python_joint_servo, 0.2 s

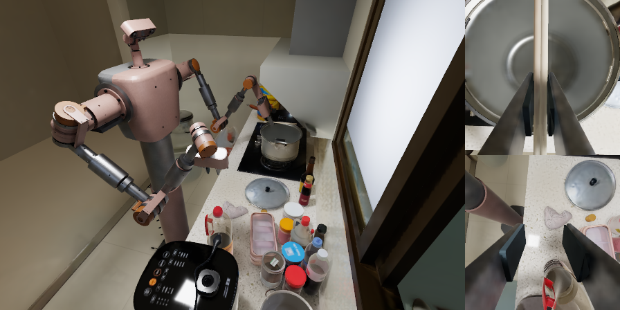R joints 144 -90 -97 -93 51 136 -54, 394 -151 326, -7 44 -89, 99 16 0, 37. L joints -115 -93 95 -123 7 120 -6, 519 444 287, 47 5 -88, 11 -99 0, 9. Camera 718 -812 907, -28 78 -56, 94 34 0
right.servo_j([2.507, -1.565, -1.695, -1.618, 0.892, 2.381, -0.945])
right.gripper.move(0.037)
left.servo_j([-2.001, -1.626, 1.653, -2.149, 0.126, 2.092, -0.108])
left.gripper.move(0.009)

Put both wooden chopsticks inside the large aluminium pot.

right.gripper.move(0.036)
left.servo_j([-2.011, -1.621, 1.633, -2.013, 0.097, 2.059, -0.106])
left.gripper.move(0.000)
